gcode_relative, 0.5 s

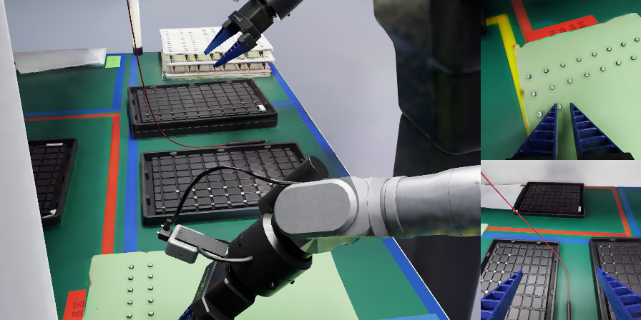R 328 -386 230, 81 11 -58, 12 -99 -2, 103. L 452 238 22, 67 -23 -70, -33 -94 0, 20. Camera 467 914 616, -14 -89 -44, -99 15 0

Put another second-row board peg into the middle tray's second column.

T2 G91 G1 X0.5 Y3.8 Z-8.9 A0.0 B0.0 C0.0 S20.7
